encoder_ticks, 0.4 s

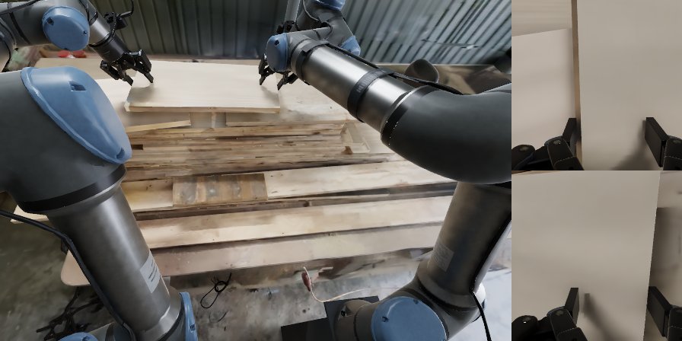R joints -71 -118 -75 -61 105 20, 727 -125 334, 18 33 -93, 3 -95 -33, 62. L joints -73 -119 -70 -78 68 19, 741 295 328, 15 -34 -93, -9 -94 33, 62. Camera 25 43 849, 55 -13 -82, -10 -99 9
1239,709,1192,1357,3237,2279,62,1221,690,1253,1159,2825,2269,62

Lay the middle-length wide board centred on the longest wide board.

1214,714,1188,1353,3252,2251,62,1191,697,1243,1175,2821,2240,62
